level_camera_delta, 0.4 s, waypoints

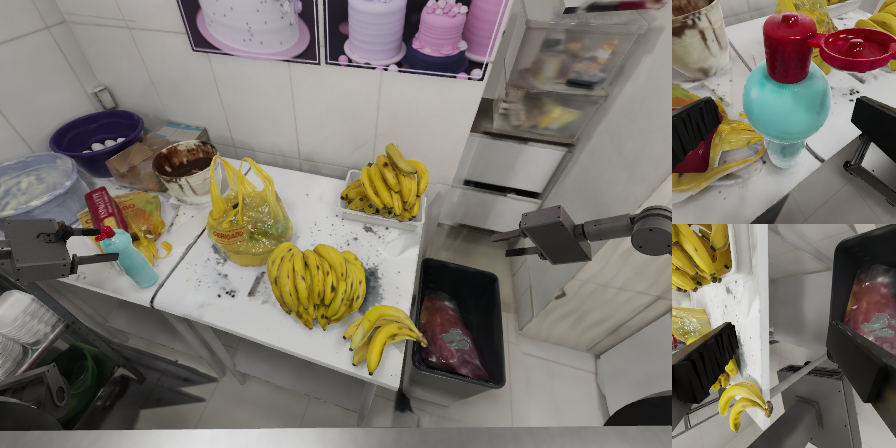R 446 676 523, -60 72 35, 71 68 -18, 65. L -566 617 484, 62 57 53, 65 -1 -76, 96. Base. Camera 807, 0 75 66, 100 0 0

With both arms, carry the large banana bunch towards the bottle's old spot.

R497502501500500501499 L459462465500500500500 B500500500
